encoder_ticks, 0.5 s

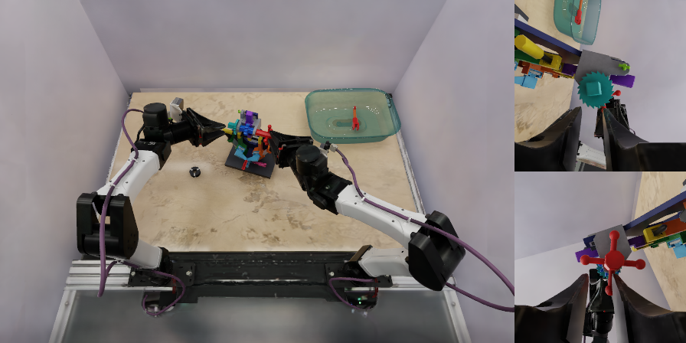R joints 44 74 46 14 26 106, 342 -39 261, 93 28 -23, -27 10 -96, 28. L joints -5 86 59 4 47 -75, 382 124 250, 55 -79 -27, 20 -19 96, 24. Camera -155 12 954, 48 0 -87, 0 -100 0
2545,2886,2574,2204,2346,3253,28,1992,3025,2716,2095,2588,1190,24

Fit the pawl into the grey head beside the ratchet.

2553,2851,2543,2171,2384,3263,27,2064,3168,2903,1891,2498,1466,23
